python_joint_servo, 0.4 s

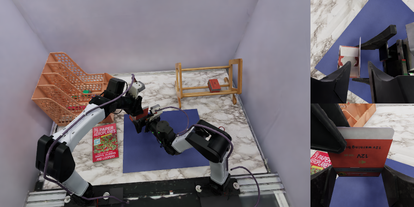R joints 48 109 39 68 13 16, 346 36 109, 82 57 -5, 54 -80 -27, 82. L joints -29 96 80 -28 25 7, 356 40 187, 36 -68 -63, -77 -60 20, 33. Camera -127 -18 934, 56 -2 -83, -7 -100 -2
right.servo_j([0.831, 1.910, 0.681, 1.180, 0.224, 0.274])
right.gripper.move(0.082)
left.servo_j([-0.510, 1.671, 1.401, -0.495, 0.445, 0.129])
left.gripper.move(0.033)

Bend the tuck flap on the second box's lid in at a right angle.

right.gripper.move(0.070)
left.servo_j([-0.515, 1.658, 1.401, -0.499, 0.442, 0.111])
left.gripper.move(0.032)
